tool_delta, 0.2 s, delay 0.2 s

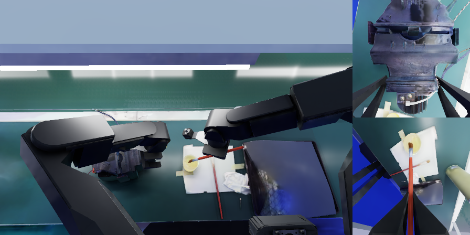R 159 698 239, 18 97 -16, 34 9 94, 8. L -95 816 273, -39 92 -10, -25 0 97, 99. Camera 896, 3 88 47, 100 -4 0

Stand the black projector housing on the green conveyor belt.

R500500500500500500492 L500502523501504498498
